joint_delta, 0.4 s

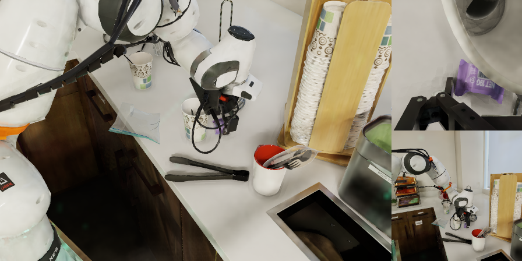R joints -1 37 2 -108 16 148 16, 645 31 15, 6 17 -98, 50 85 18, 78. Camera -74 -494 768, 56 50 -66, 66 -75 0

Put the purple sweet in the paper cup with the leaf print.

R556507446519455466558486
